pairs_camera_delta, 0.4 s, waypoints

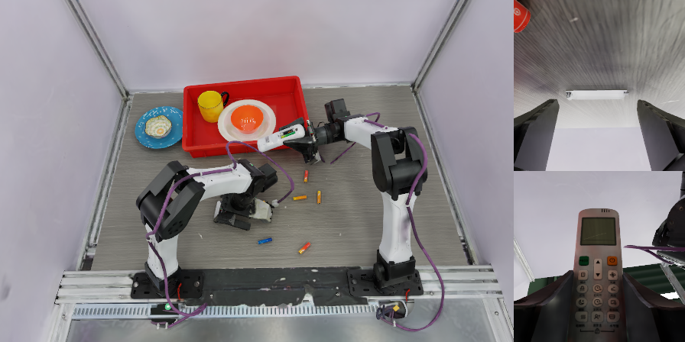R 85 -101 950, -98 21 3, 17 84 -51, 47. L -109 119 1008, -28 43 86, -17 86 -48, 83. Camera 947, -4 -50 -86

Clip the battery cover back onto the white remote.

R: position x=+0 y=+0 z=+0 rotation rx=+0.1 ry=+0.0 rz=+0.0 grip=-11 | L: position x=+1 y=+5 z=+11 rotation rx=-0.3 ry=-0.7 rz=-0.7 grip=-1
